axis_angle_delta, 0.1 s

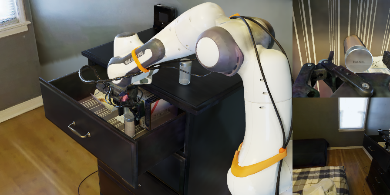R 605 -41 -122, -2 0 -100, 100 1 -2, 88. Camera -290 695 678, 63 -58 -52, -68 -74 0

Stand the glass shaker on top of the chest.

position: -0.3 -0.2 -1.3; rotation: -0.02 -1.00 -0.03 0.8; gripper: 4.8
